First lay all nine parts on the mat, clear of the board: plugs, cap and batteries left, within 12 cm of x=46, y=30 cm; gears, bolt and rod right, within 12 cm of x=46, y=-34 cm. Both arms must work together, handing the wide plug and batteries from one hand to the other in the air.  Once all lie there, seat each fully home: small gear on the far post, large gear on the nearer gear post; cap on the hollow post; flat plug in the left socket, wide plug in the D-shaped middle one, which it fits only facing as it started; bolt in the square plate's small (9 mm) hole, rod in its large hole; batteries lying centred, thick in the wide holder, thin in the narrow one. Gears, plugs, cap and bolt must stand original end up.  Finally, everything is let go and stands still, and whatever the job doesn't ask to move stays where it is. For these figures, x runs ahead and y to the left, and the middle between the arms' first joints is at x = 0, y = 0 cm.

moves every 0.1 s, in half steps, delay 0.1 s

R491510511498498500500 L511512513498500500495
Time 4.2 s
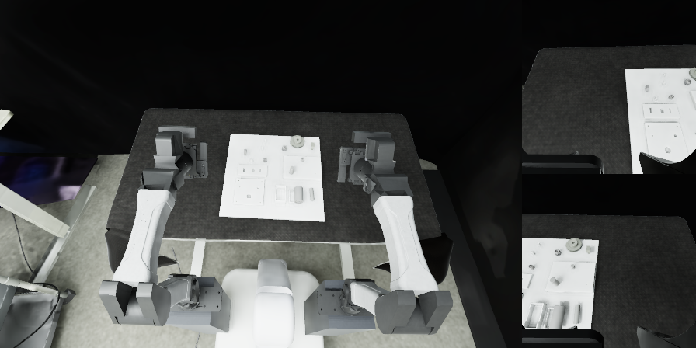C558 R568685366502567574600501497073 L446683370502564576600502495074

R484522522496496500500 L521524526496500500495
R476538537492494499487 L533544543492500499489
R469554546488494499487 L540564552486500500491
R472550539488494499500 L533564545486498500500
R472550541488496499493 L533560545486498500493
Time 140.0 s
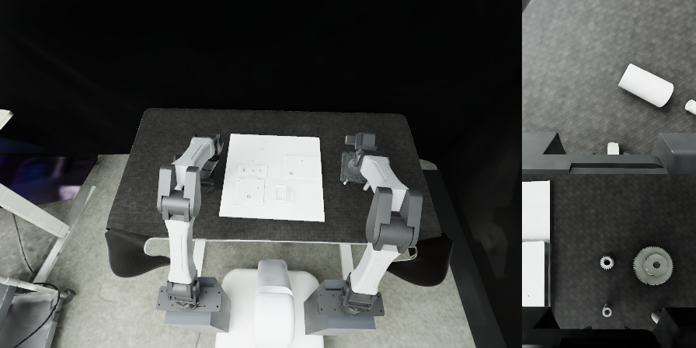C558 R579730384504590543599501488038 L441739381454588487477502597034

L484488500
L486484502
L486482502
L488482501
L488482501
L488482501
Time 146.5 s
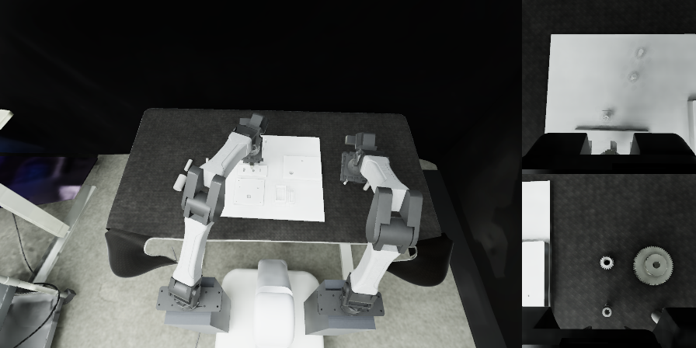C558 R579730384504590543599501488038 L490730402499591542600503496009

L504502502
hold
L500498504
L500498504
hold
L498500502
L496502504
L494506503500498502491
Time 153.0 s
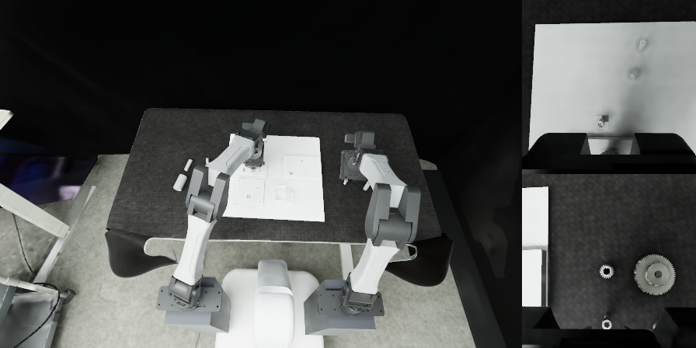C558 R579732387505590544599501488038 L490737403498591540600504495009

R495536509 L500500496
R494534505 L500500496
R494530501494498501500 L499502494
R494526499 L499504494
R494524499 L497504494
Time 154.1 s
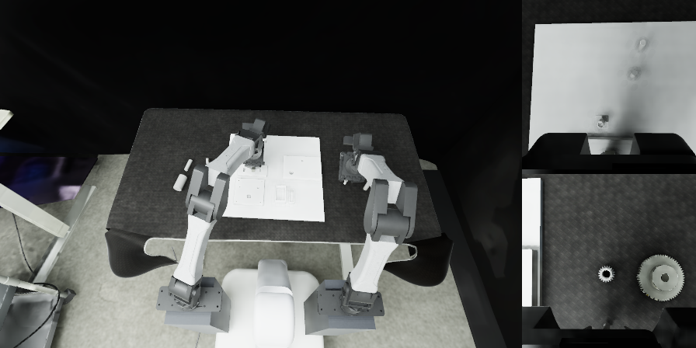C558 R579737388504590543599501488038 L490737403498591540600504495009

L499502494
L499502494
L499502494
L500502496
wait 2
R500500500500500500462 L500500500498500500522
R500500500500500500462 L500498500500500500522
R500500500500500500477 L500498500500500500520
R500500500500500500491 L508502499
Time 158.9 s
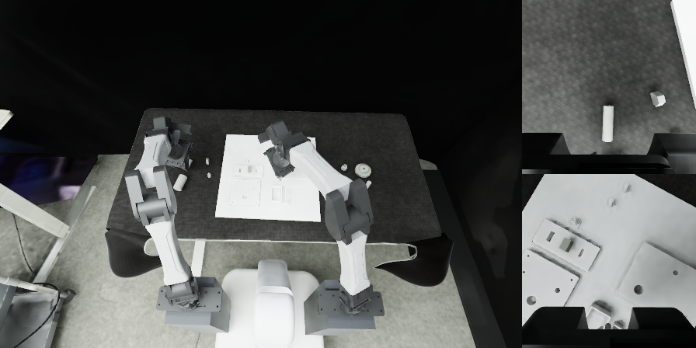C558 R513721383484593533590500544010 L423733400512592537597497475030

R445512490496488498491 L491482509509504505500
R449516490496488498491 L489482509509502505500
R457516491496488498491 L491482509507502505500
R455518497498488500491 L492484505506502503500
R463518492498490498491 L494484505
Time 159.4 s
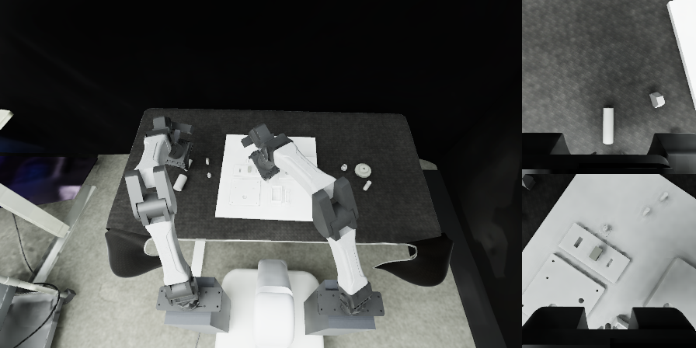C558 R502724383482594530586500552010 L423733401513592538596498473030

R471512491498490498491 L494484505
R477508494498492498491 L498484500
R482506498498492498491 L498484500
R484508498498492498491 L498486500
R485510496498492498491 L498486502
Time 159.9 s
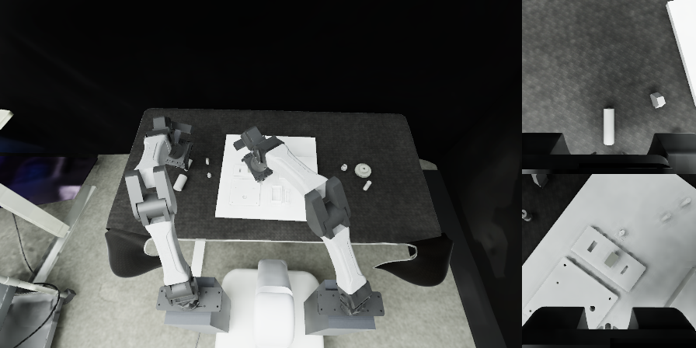C558 R496726382481594529583500556010 L422733401512591539596499472030

R487512493498494498491 L498488502
R491514493 L498492502
R491516495
R494518497
R495518494
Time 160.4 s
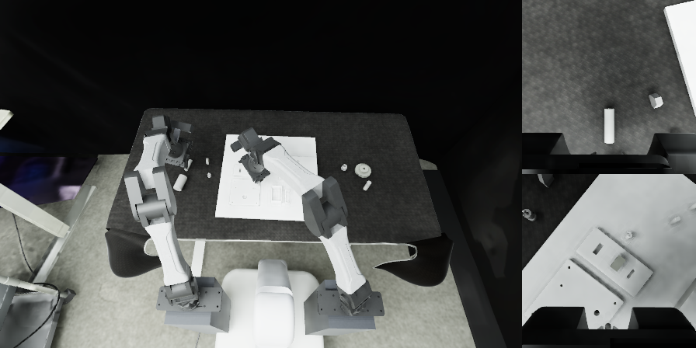C558 R494728382480594529582500557010 L422731401512591540596500472030

R499518492
R501514490
R501512492
R501512492
R501512492
R501512492
R501510492
R501510494
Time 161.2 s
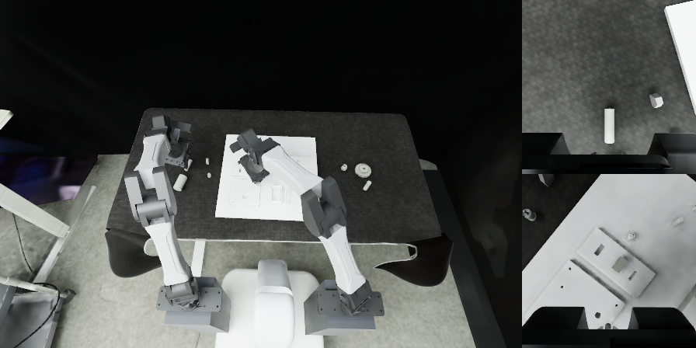C558 R494729382480594528582500558010 L422731401512591540596500472030

R502508496
R502504496
hold
hold
hold
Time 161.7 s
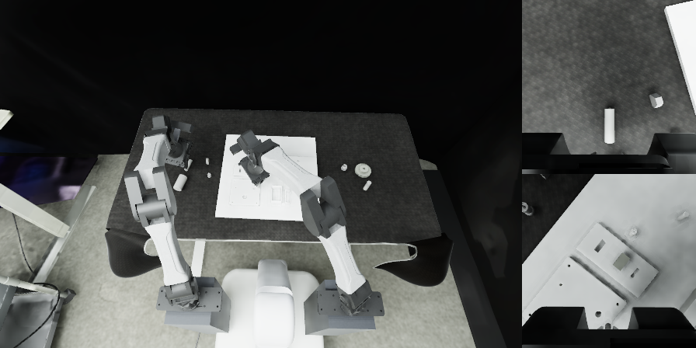C558 R494730381481594527581500558010 L422731401512591540596500472030

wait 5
R494496501
R490496499500498502491
R484496500
R482496500
R480496502500496502491
R478492504
R485490506
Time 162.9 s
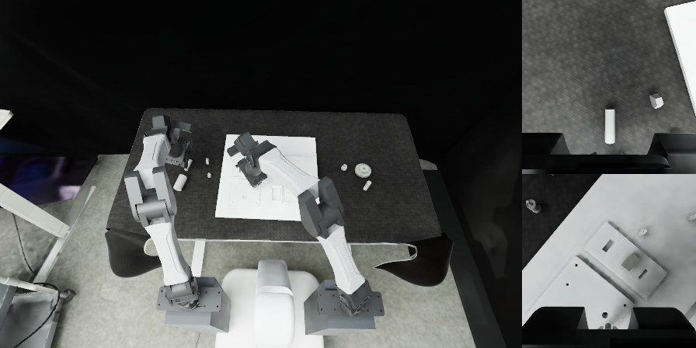C558 R492731380481595526580500560010 L422731401512591540596500472030

R489488507
R493488509
R495488511
R495488511
R495490509
R497492508
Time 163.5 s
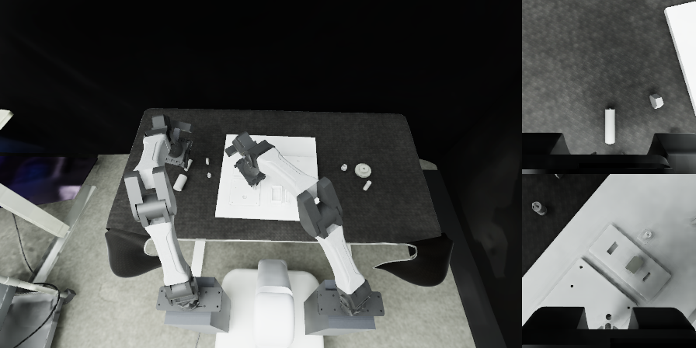C558 R490731380480594526580501560010 L422731401512591540596500472030

R498496504
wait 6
R502502502
R502504504
R502508502
R500510500500498498491
R500510500
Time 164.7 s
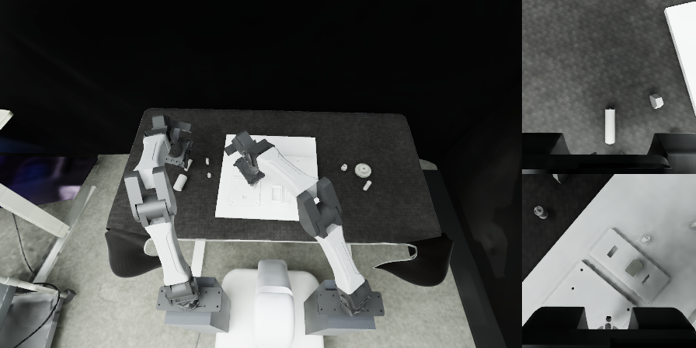C558 R490730381479594526580501560010 L422731401512591540596500472030

R500512502
R502510502
R500508502
R502510502
R502512502
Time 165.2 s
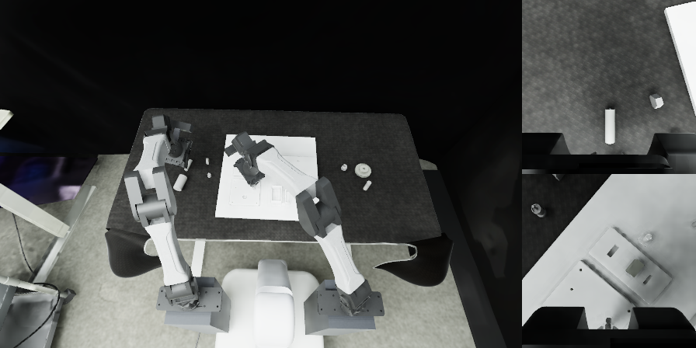C558 R490731381480594526580501560010 L422731401512591540596500472030

R504514500498498496491
R506516495
R504514498
R502506500
hold
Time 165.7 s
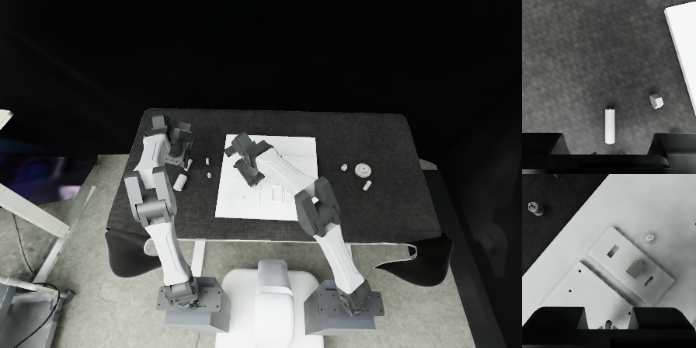C558 R490733381480595525580501561010 L422731401512591540596500472030

R502502500
hold
R502502500
hold
hold
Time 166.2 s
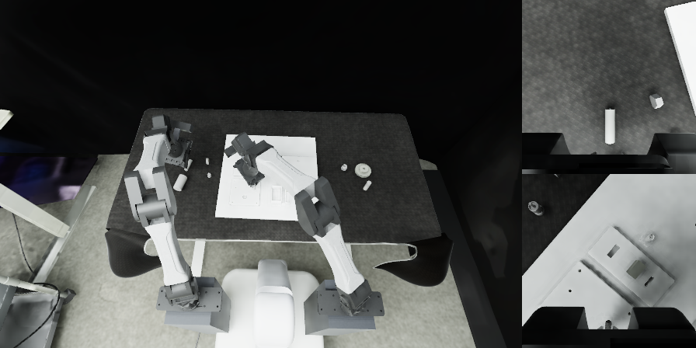C558 R490733381480595525579500561010 L422731401512591540596500472030

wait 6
R502502500
R502504500
R502504500
R502504500
R500504500
R498506500500498500491
R498506502
R498506502
R496506504502498500491
R497506506
R497506506
R497508506
R497508506
R496510504
R496510504
R498510502
R502506500
hold
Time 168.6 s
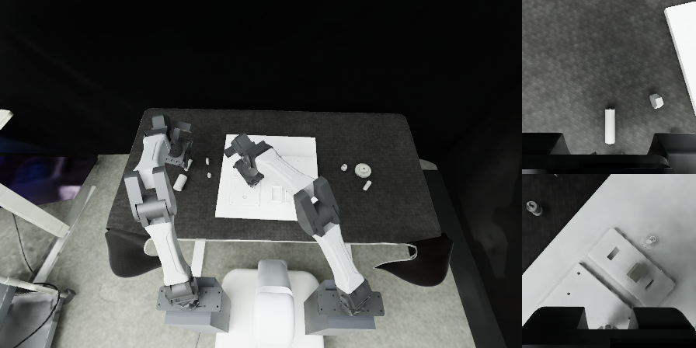C558 R489734381480595525579500562010 L422731401512591540596500472030

hold
R500500500500500500506 L505510511
R500500498 L513520523
R502500500500502500514 L515530531
L515544529
R504500498500502500496 L516544518494498499500
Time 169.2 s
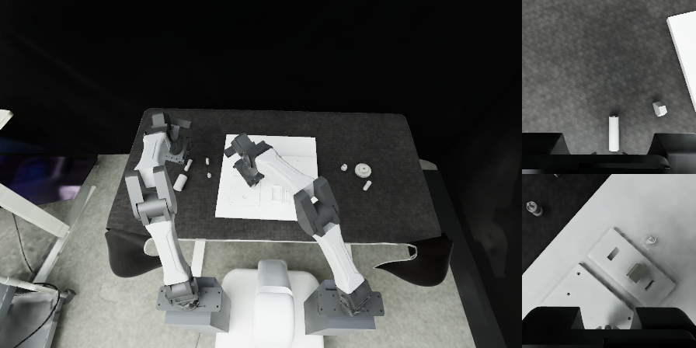C558 R489734382480595526578500562020 L422731405511590542596501472030

R504500496500502498484 L516540514
R504498496 L511534513
R504496496 L509528511
R506496495 L511532509
R508496495498502498500 L511534509
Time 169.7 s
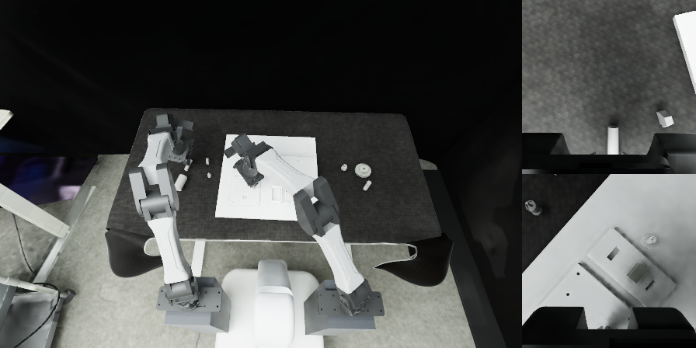C558 R489735382480595526578500562011 L423735407511590541596501473030

R507496493 L513534509
R507498493 L513530505
R507500491 L510524503
R507502491496502496500 L510522503
R507504491 L510520503
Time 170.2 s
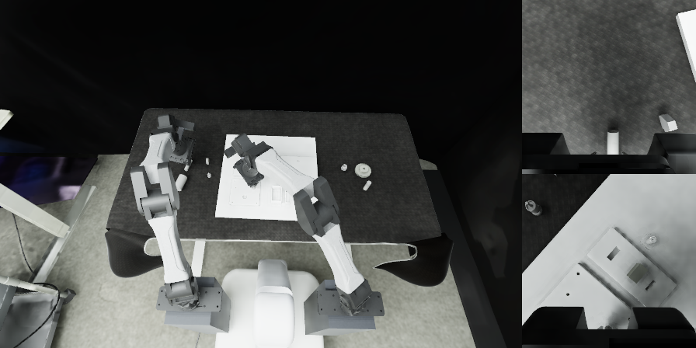C558 R489735382480595526578500562011 L423737408511590541596501473030

R507506493 L508518499
R507508493 L506512499
R507508493 L502504500
R507508493
R505508491
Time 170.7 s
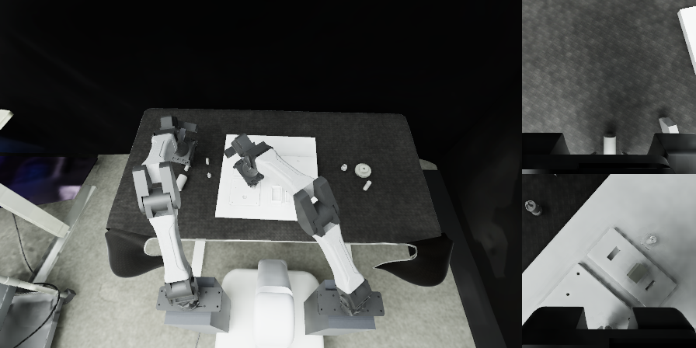C558 R489735382480595526579500562011 L424740408511591540596500473030

R505508491
R505508493
R507508493
R505508493
R505508493
R506508495
R502504496498500498526 L500502498500500500476
R500500496500500500526 L500500498500500500476
R496498502502500502514 L500502498498500500489
R493490507504500504500 L500502496498500500495
R491486509507500505500 L500502498498500500495
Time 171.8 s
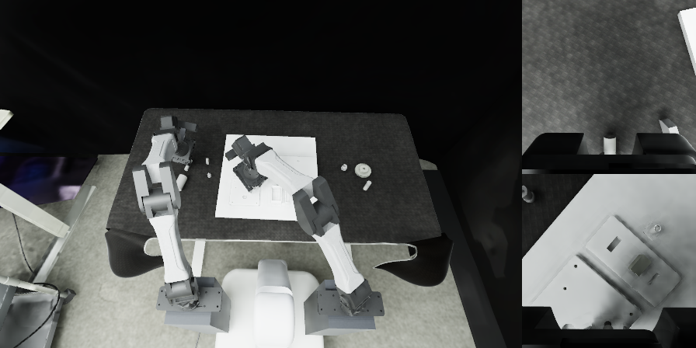C558 R491737380483596523579500562037 L424740409511591541596500473012

R491486509507500505500 L500502498498500500495
R491480509506500503500
R491474509506500503500
R491468509507500505500 L500490498
R491462509507500505500 L500478500
R491446509507500505500 L500468502
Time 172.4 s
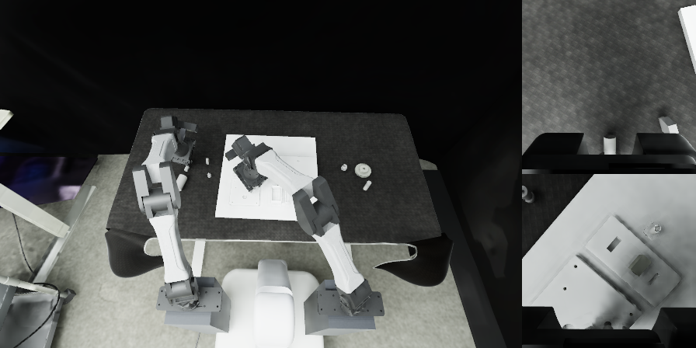C558 R491737379483596522579500562036 L424739408511591539596500473012

R489430511507500505500 L499460508
R498422522513504509500 L503456506
R509424529515508510500 L507452505
R536434520513514509500 L532446495506498499490
R558430518513518511500 L553438488508494499490
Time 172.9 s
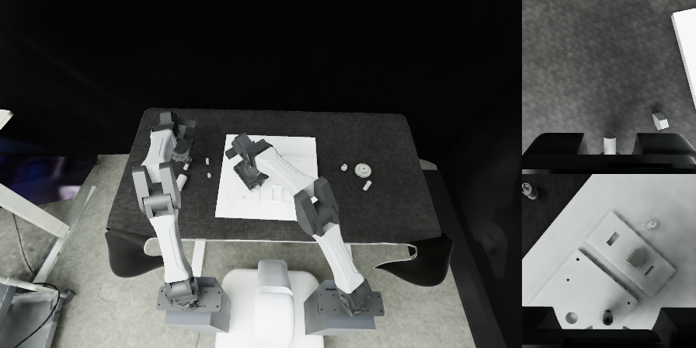C558 R493733378485597520579500561036 L425735407511592537596499473012

R558428520515518510500 L557434484508494499490
R557426524519520512500 L564430477508492499490
R556434520519520512500 L565432471508490499490
R562440513517520510500 L568440462506490499490
R548442515515516508500 L549450471506490499490
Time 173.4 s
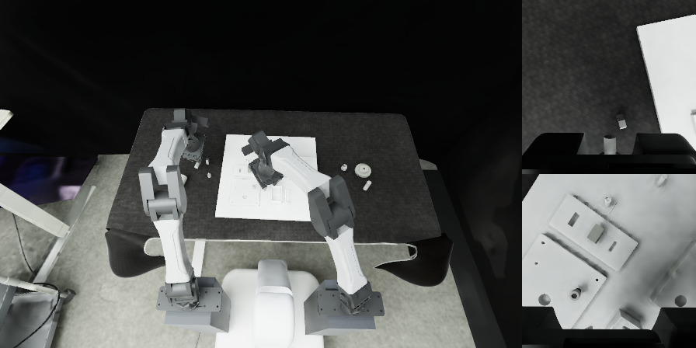C558 R506731378487597522586500552036 L439729405511592538597499474012

R550444517517516508500 L551458472506490499490
R556448516519518508500 L559466467506490499490
R570448513517520508500 L569468464506488499490
R556446518517518508500 L557466474508490499490
R558448520519518508500 L558466476510490499490
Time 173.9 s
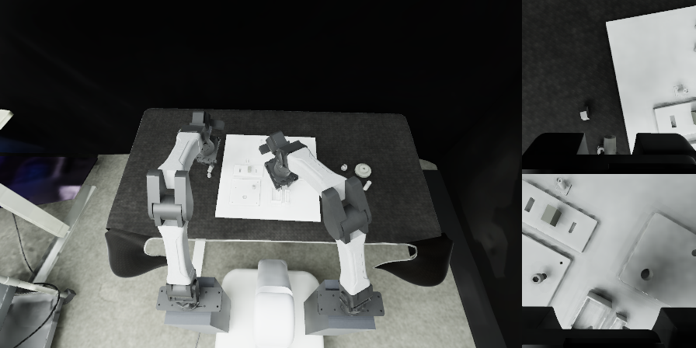C558 R519730377490596525591499541036 L453727399510593536597499477012

R562450517519518508500 L559468473510488499490
R576452512517522506500 L565470467508488499490
R560450516517518506500 L555468474508490497490
R558452518519518506500 L555468474508490497490
R562454515519518506500 L557468472510488497490
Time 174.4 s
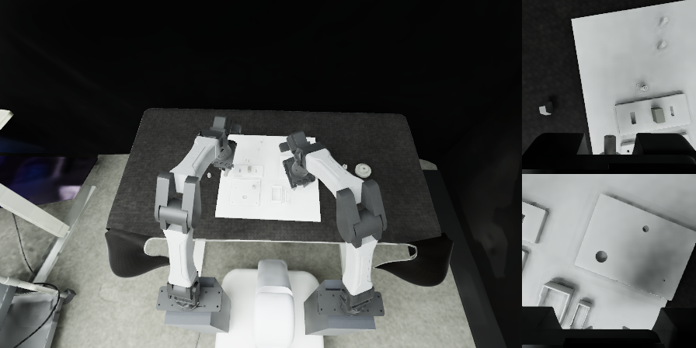C558 R533730377493596527595499530036 L467727394508593537598500479012

R576454512519520506500 L565470469510486497490
R562454515519518506500 L555470474510490497490
R560454516519516506500 L557470474508490497490
R562456515519516504500 L557470474508488497490
R576458512519518504500 L563470471508486497490
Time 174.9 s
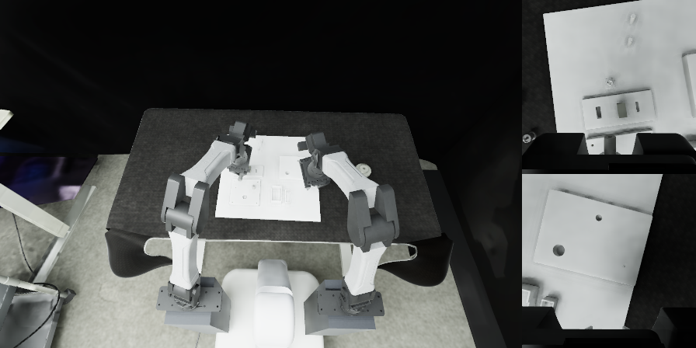C558 R546729376496595530598499517036 L481727389507592538598500482012

R560456516519514504500 L554470474508488495490
R560456514519514504500 L556470476508488495490
R564456515519514504500 L560470475508488495490
R578458512518518502500 L568468477508486495490
R562458513518512502500 L559468484508490495490
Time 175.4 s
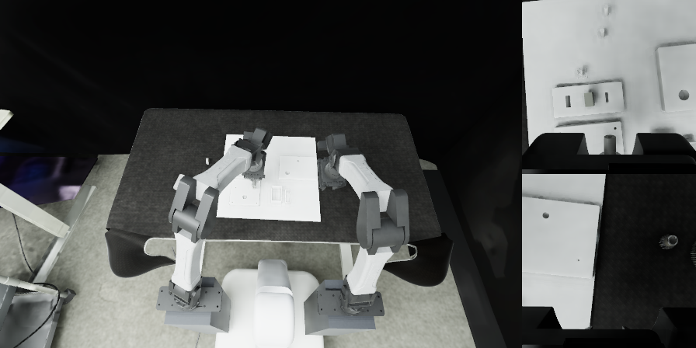C558 R560729376500595532600499503036 L494726382504592538599501486012

R560458514518512502500 L561478487507490493490
R566458515518512502500 L561494483504488496490
R580458513520516502500 L568504479502486498490
R562458513518512502500 L556506482502490498490
R560458512518510502500 L557508484504490498490
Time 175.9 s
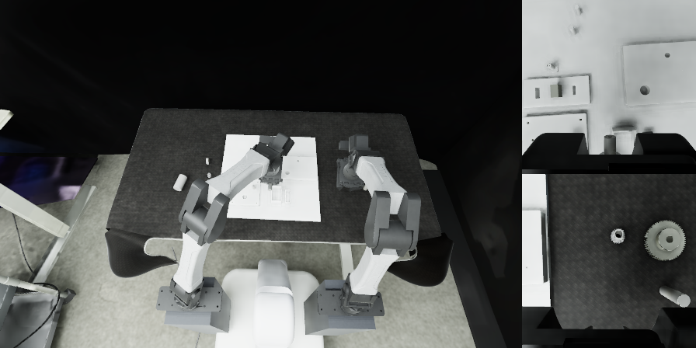C558 R576730375505594532599498490036 L508725377504591540599500489012

R566460513518512502500 L555510486504488498490
R578460512520514500500 L557512488504488498490
R558462514518510500500 L543510487502490498490
R544474515518508498500 L529504493502492498490
R534484516516508498500 L516500500502492498490
